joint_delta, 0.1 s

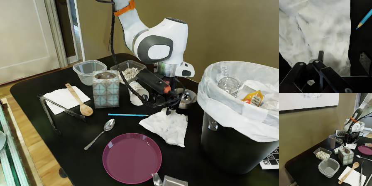R joints -9 39 -5 -114 8 153 -16, 576 -151 47, 0 1 -100, 7 100 0, 67. Camera 119 -501 492, 57 61 -55, 75 -66 4

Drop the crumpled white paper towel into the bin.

R497524503507502516498499
